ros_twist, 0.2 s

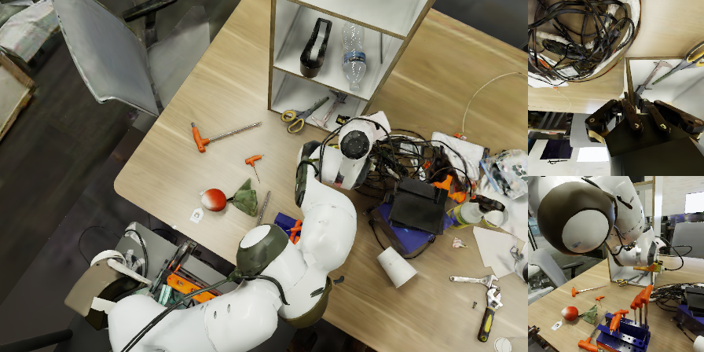R 832 -105 145, 56 7 -83, -15 99 -1, 14. Camera 251 -115 1345, 22 13 -97, 54 -84 1

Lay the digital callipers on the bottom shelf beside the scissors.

twist: {linear: {x: -0.039, y: 0.007, z: 0.001}, angular: {x: -0.01, y: 0.02, z: -0.10}}
gripper: {position: 0.000}
